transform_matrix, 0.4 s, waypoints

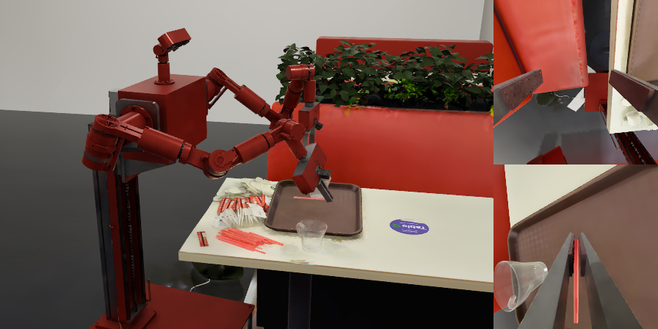R 559 56 66, 43 32 -84, -4 -93 -37, 5. L 400 408 107, 3 -2 -100, 0 -100 2, 94. Camera 902 -1677 818, -32 88 -34, 94 34 0
right matrix: 0.900 -0.043 0.435 0.559 -0.198 -0.926 0.320 0.056 0.389 -0.374 -0.842 0.066; gripper: 0.005
left matrix: 1.000 -0.003 0.027 0.400 -0.003 -1.000 -0.022 0.408 0.027 0.022 -0.999 0.107; gripper: 0.094

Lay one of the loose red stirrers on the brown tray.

right matrix: 0.902 -0.040 0.430 0.555 -0.195 -0.926 0.323 0.064 0.385 -0.375 -0.843 0.057; gripper: 0.001
left matrix: 1.000 -0.004 0.025 0.398 -0.004 -1.000 -0.022 0.408 0.025 0.022 -0.999 0.105
